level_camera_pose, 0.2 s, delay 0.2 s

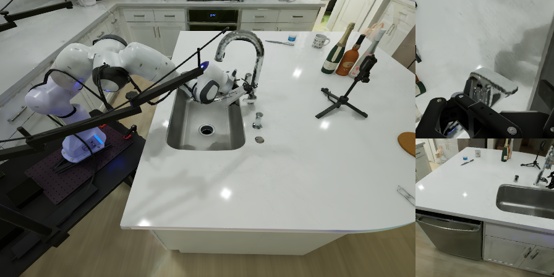R 211 641 847, 69 69 22, -71 70 2, 88. Camera 705, 0 75 66, 100 0 0
R553660462569569522429570502088

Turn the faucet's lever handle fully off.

R559661463573565522433574501088
